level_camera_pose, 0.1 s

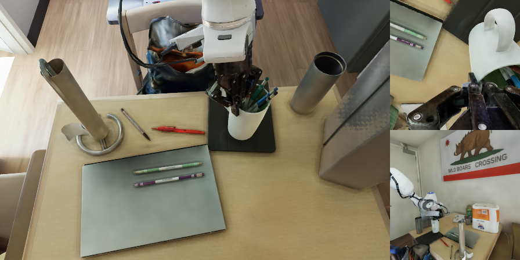R 90 479 298, 19 94 -29, 84 0 55, 6. Camera 667, -1 89 45, 100 1 0
R523620325519594471584500555006

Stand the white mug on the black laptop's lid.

R523620324519594472584499555000
